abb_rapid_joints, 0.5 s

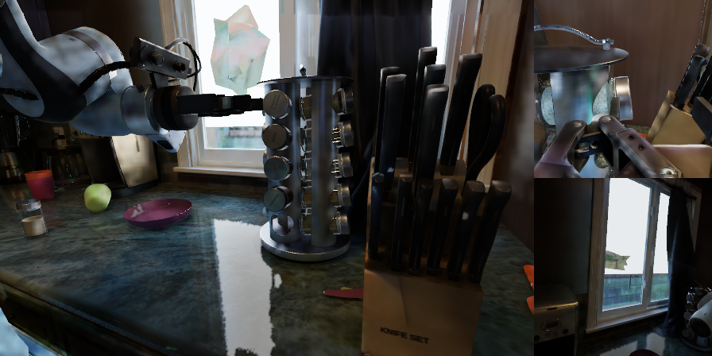R joints 22 -17 -10 -167 -91 86 -29, 338 -204 296, 19 -98 1, -98 -19 2, 69. Camera -47 -405 278, 88 42 -24, 42 -91 -4
MoveAbsJ [22.4,-16.7,-10.4,-167.2,-91.0,86.2,-29.5], vmax, fine, tool0;
g_MoveTo 69.3;

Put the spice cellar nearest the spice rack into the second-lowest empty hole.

MoveAbsJ [22.3,-17.7,-11.1,-167.4,-91.2,86.9,-29.3], vmax, fine, tool0;
g_MoveTo 68.7;
